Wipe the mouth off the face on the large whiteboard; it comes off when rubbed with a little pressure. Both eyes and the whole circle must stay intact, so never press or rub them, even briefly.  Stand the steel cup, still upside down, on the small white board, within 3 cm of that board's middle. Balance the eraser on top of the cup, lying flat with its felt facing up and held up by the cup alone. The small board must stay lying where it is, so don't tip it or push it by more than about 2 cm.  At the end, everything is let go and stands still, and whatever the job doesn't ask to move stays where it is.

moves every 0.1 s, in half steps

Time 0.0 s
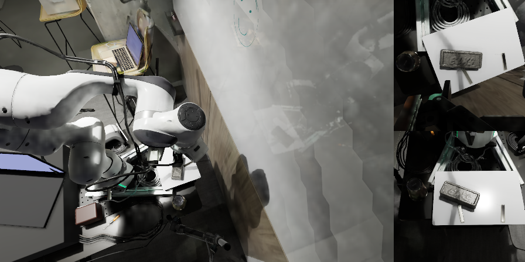C560 R475676328478596517499482598088e374581313

R498520501496484501500
R499540502492468502500
R499556502490456501500
R501566502488448501500
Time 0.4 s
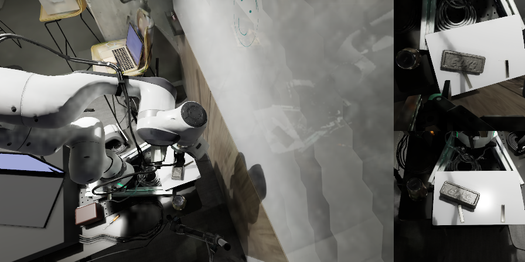C560 R474681328475596511485485598088e376580313

R501568502486446502500
R502566499486446502500
R502562501488444501500
R504560499488444501500
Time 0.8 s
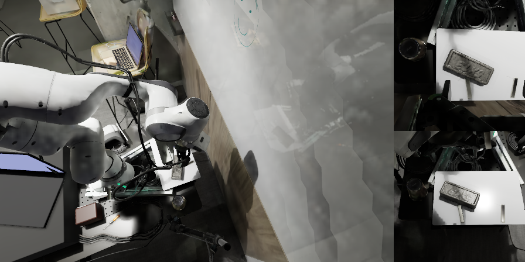C560 R474690329472596498460490591088e383578314

R504560499488444501500
R504560499488444501500
R502560501488444501500
R502558501488444501500
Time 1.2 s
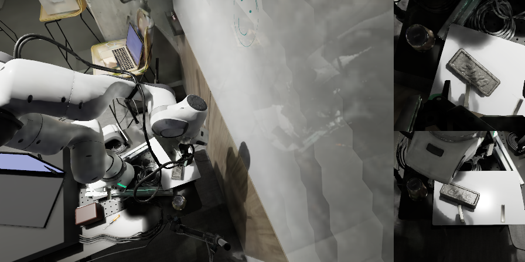C560 R473699329473595485437495578088e389577315

R502558501488444501500
R504558501488444501500
R504558501490444501500
R502560501490444501500
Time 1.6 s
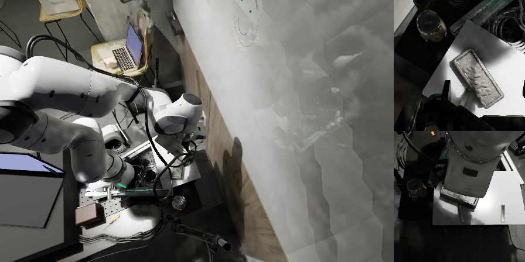C560 R473708329478594473419498558088e394577318

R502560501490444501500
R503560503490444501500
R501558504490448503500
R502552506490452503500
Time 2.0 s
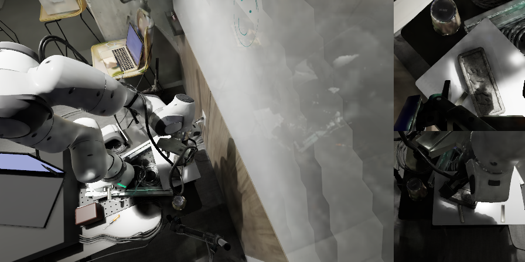C560 R473717329486592462406500535088e400576321

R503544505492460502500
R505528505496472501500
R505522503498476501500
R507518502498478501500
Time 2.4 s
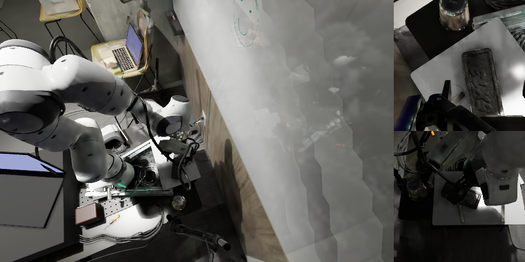C560 R473722330490590458402500522088e404577323

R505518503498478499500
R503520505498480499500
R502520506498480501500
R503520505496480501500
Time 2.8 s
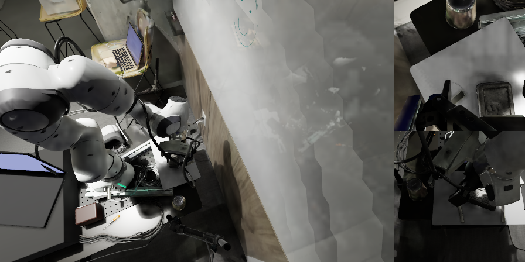C560 R473725330494589456401500513088e406577324

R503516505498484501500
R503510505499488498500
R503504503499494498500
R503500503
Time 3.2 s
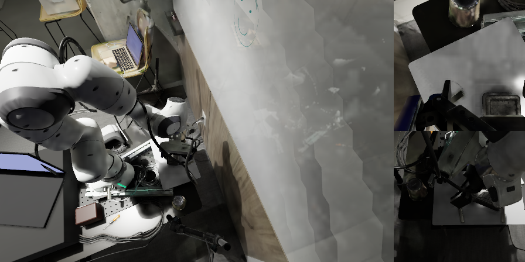C560 R473726330495589455400499509088e408577325

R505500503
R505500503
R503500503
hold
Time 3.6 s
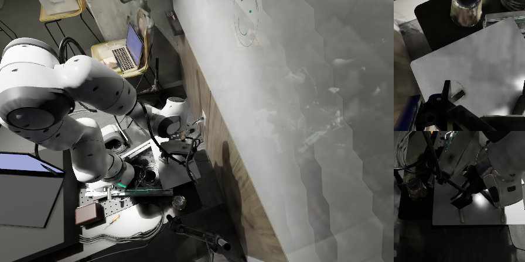C560 R473726330496589455400500508088e408577325

hold
hold
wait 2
R487496522500514500500
R475492544500526500500
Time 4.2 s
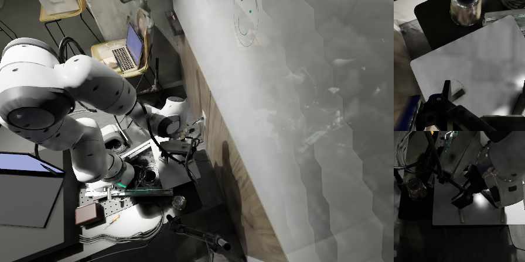C560 R473727331497589455400500509088e408577325

R463490564501536502500
R459488571499542502500
R463488570499542502500
R469492562499540502500
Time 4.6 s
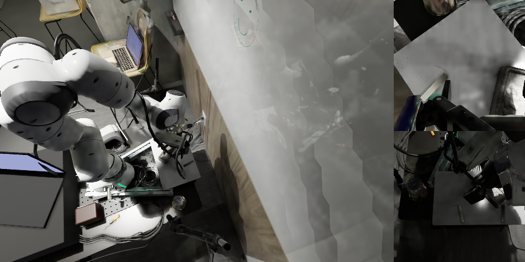C560 R467726342489590457404502528088e407577327

R473496553497534505500
R483498536498524507500
R486500531498520507500
R487500528498520507500
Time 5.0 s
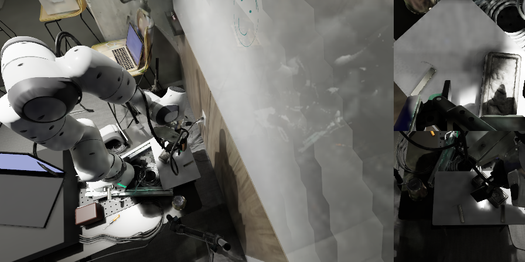C560 R464726346485590459408502538088e408577329

R486498526498518507500
R486498526498516507500
R488496526500516506500
R488496526500516506500
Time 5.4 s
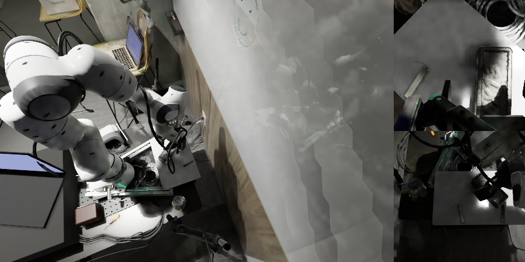C560 R462727349482590460411502545088e410577330

R488496526500516506500
R490496523498512507500
R493496519498508507500
R493496514498506507500
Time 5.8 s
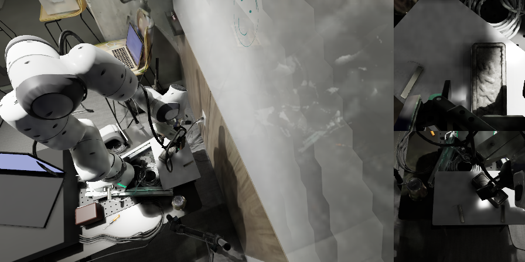C560 R461727351480590461413502549088e410578330

R494496510500506506500
R496494509500506506500
R496494509500504506500
R496494509499504504500
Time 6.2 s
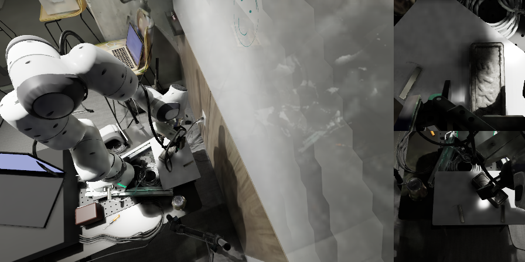C560 R461727352479590461413501550088e411578331

R498496507
R500498506
hold
hold
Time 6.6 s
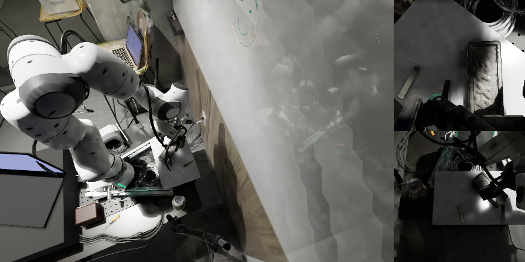C560 R461726353477589461414501551088e411578331

hold
hold
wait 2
R496514499500500500495
R493528498500498500495
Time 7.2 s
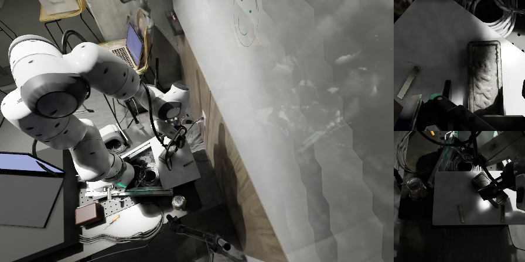C560 R460727353477589461414500551084e412578332

R491544496500498500491
R491554498502498499495
R493554496
R495548495
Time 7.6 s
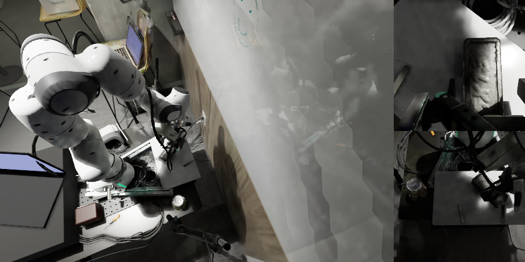C560 R459732353475589461414498550078e416579334

R498536492
R502528491
R504522491500500494500
R506518490500500494500
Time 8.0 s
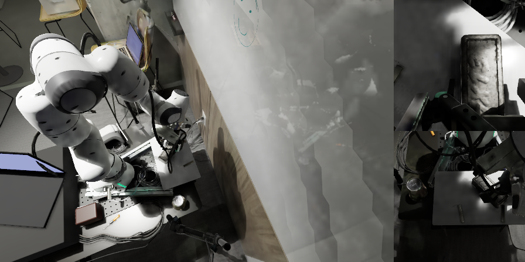C560 R458736353474588461414497550078e420580336

R506514490500500494500
R506510490500498492500
R508508490500498492460
R506508492500500494460
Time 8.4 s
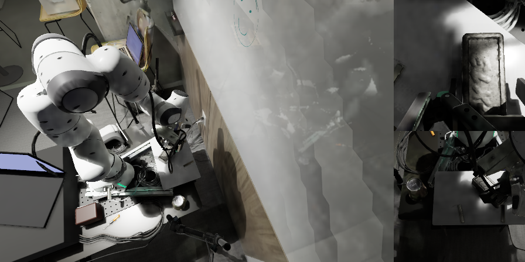C560 R458737353475589461413498550074e420581337

R502506491501500496460
R502504491499500498460
R502502493499500498460
R501500496499500498460
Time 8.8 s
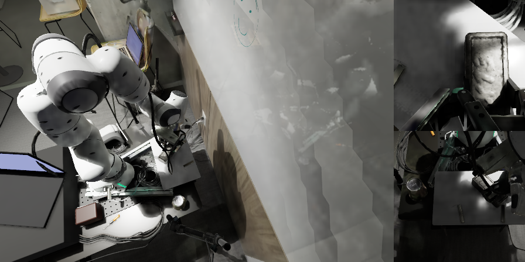C560 R459737353477589460413500550045e420581337

R501500496500500500460
R499500498500500500460
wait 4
R500478500
R500456500
R502408501501502498490
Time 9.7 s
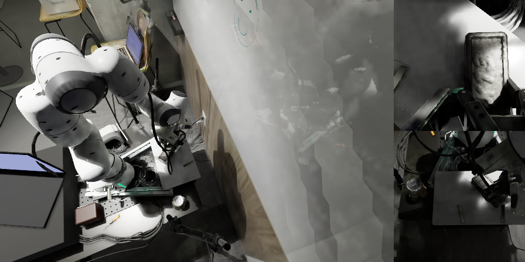C560 R459736352478589460414501550045e418580335

R503364503505504497490
R512340515513514488490
R518332528521520480490
R521342532528526472490
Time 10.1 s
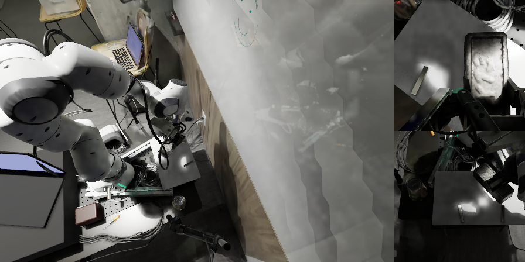C560 R464717354482592466418506557045e401577325

R520356530529528469490
R517370526531532469490
R514380527531534469490
R514384529531534469490
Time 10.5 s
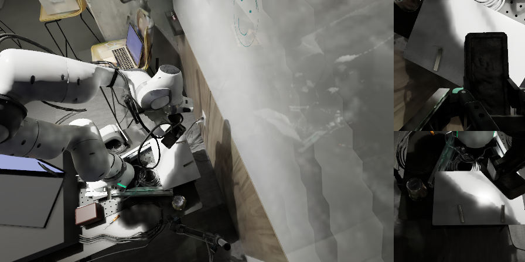C560 R470698358496598481429511570045e382579314

R514386529529534469490
R515384531531534469490
R517384533531534469490
R521382534532532466490
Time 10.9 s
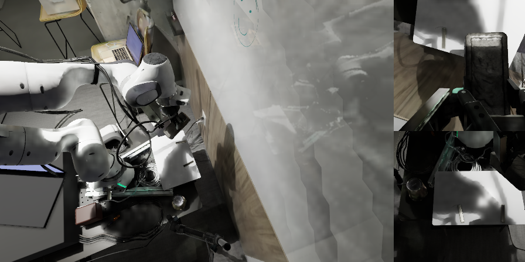C560 R475681362511599494445511582045e368584307

R526378536532530464490
R529374538531526463490
R531370539531524461490
R534364541531522461490
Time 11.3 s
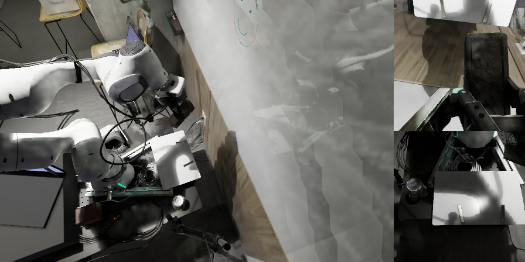C560 R480666365529596504457509590045e357590303

R536360542530520459490
R538356541528518457490
R540354541528514457490
R542352540525510456490
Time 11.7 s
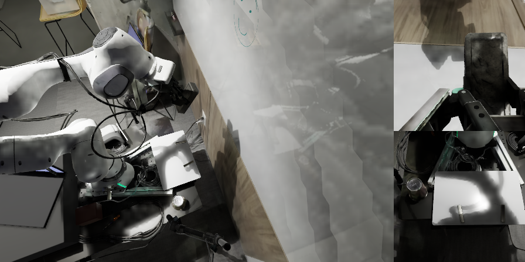C560 R488643370555583514469504595045e349596302

R544352540523508454490
R546352539521506455490
R547354537519504454490
R549354534516502452490
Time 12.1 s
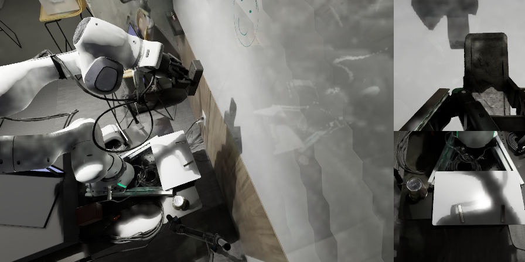C560 R495621375574564522472500596045e345599305

R550356532516500450490
R550356532514500451490
R551358534514500451490
R556356537514500453490
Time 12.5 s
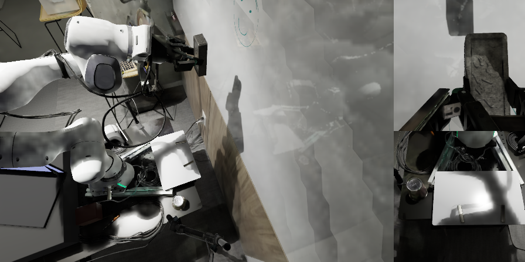C560 R502600378589538527472499596045e344598311

R558356540514500453490
R563354541512498453490
R567350542512498453490
R555392535510498468490
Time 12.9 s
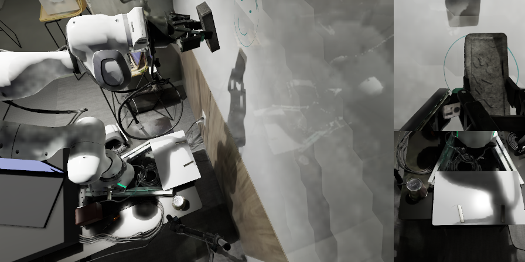C560 R508580381595512529471501596045e348594320

R541434528506500484490
R527466524503500495490
R516478521
R509480518
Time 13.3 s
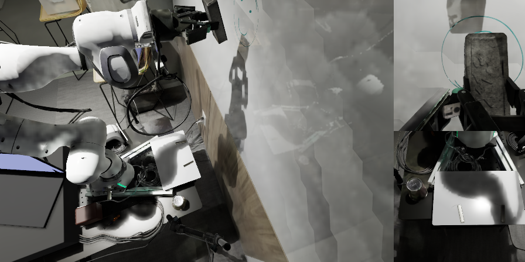C560 R511576382595507529471501596045e351591325

R508482514
R509486512
R510492508
R507498502
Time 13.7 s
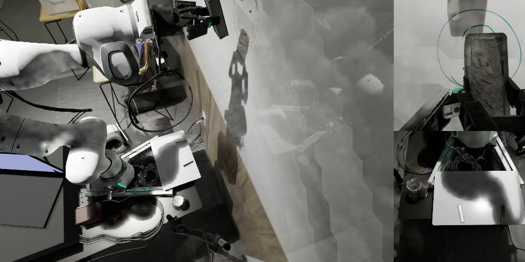C560 R512574384595507529471500596045e352591326

R504502501
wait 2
R498502499
R497502497
R497502497
R497500497
R495500497
R496500499
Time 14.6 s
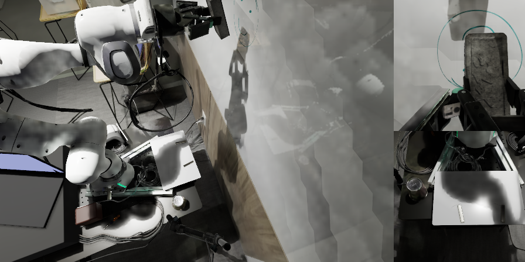C560 R513574384595507529471500596045e353590326

R496500499
hold
hold
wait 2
R523508515504498491490
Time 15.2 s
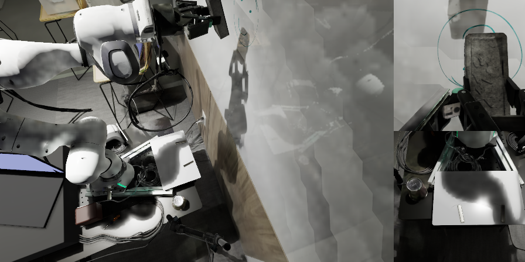C560 R512573384595507529471500596045e353590327

R544514532505498482490
R562516539507498479490
R574520538507500479490
R565510526507498486490
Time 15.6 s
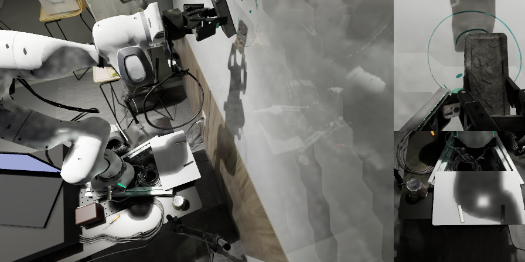C560 R518576389596499529471501596045e358588337

R553494519506498490490
R537482515505498495490
R526476514505496495490
R516474512505496495490
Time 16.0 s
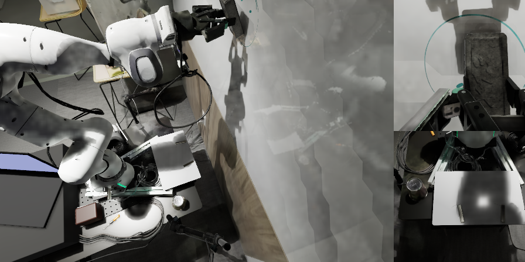C560 R524578391596497528472501596045e365586342

R513474509503496495490
R511466509503498495490
R509458510503498495490
R510460506
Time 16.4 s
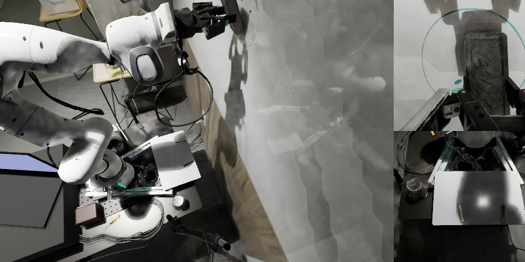C560 R524576392596496529471501596045e365586342

R511466503
R512484497
R514498492
R515510488
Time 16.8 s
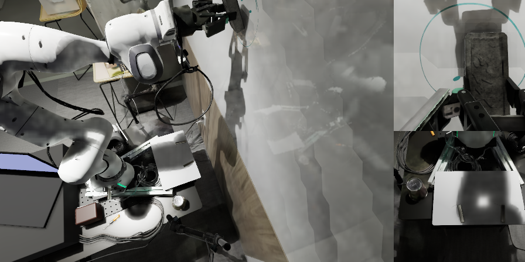C560 R524575392596496529471501596045e365586342

R517520485
R518524481
R519526478
R519512478
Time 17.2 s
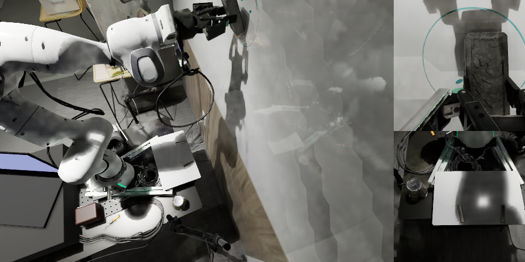C560 R524576391595495529471500596045e366586342

R519496478
R518482476
R520472476
R500472477
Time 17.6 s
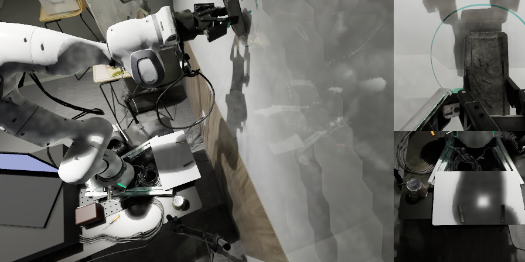C560 R525575388596495528472499596045e366585341

R480476480
R453490480
R434504477496496499490
R436512478494498500490
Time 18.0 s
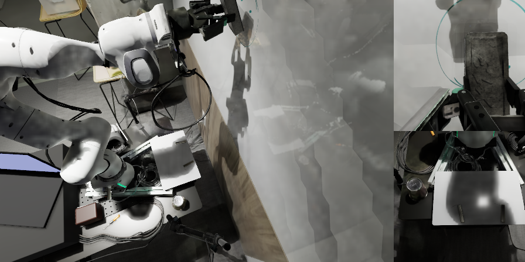C560 R521572385596494529471497596045e362586336

R439526475494498500490
R447532473494498500490
R453534473494498500490
R460532476
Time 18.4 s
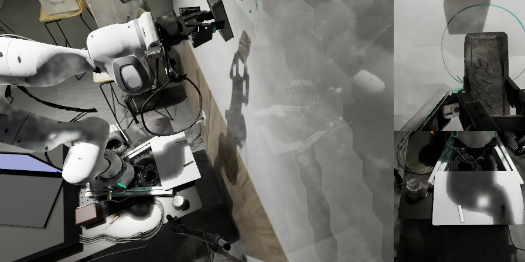C560 R514575382596495529471498596045e355589333

R466526480
R469522484
R474518486
R474516488
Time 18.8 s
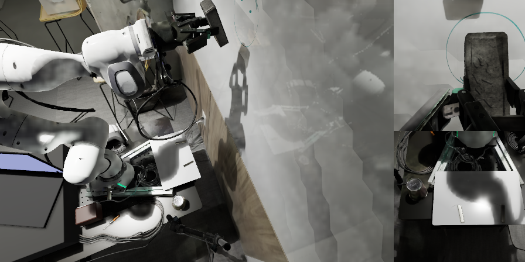C560 R511578380596495529471498596045e352592331

R477516490
R477516490
R481514493495498497490
R484510494495498497490
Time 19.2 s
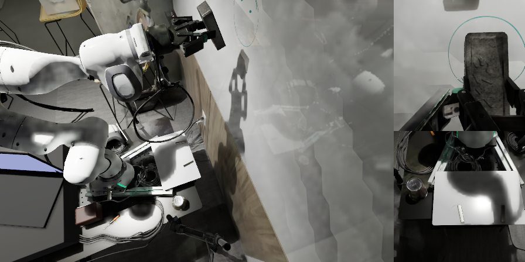C560 R509579378596495528472498596045e350593331

R489506497495498497490
R491504498
R492504500
R494504500
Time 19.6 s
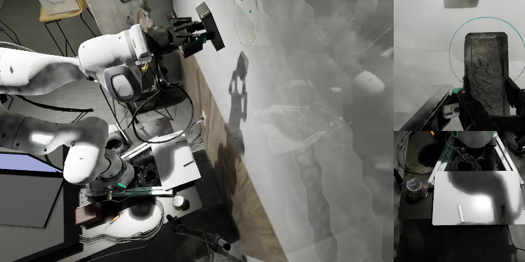C560 R509580378596495528472498596045e349593330

R494504500
R494500502
R496498501
hold
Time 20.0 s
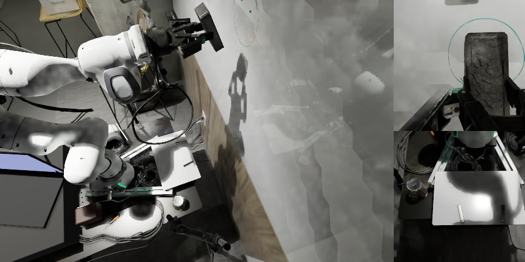C560 R508580378596495529471500596045e349594330

hold
hold
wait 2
R499530490499504513490
R496558478500508523490
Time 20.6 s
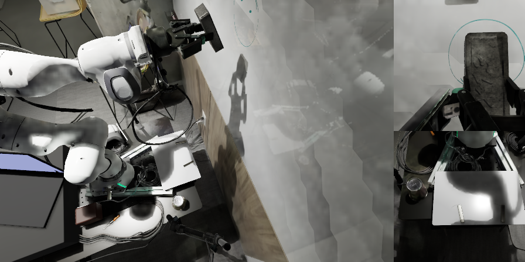C560 R508582378596497529471500596045e348594329

R493570473500510529490
R485578469499514534490
R482584463500516537490
R480574466503514534490
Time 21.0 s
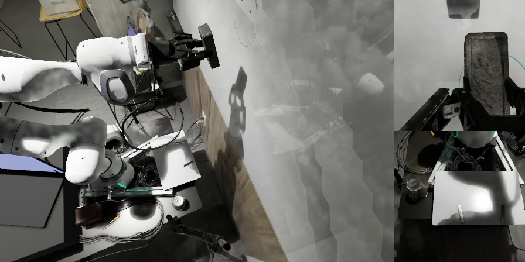C560 R508592374596511524476499597045e345596326

R480578464506516536490
R482584463506518538490
R483574469505516534490
R483576469506518536490
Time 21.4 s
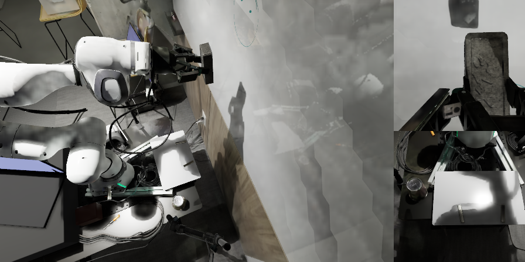C560 R506606369594530516484497599045e341600323

R483582467506518538490
R484570471505516534490
R484574471506516536490
R483580469506518538490
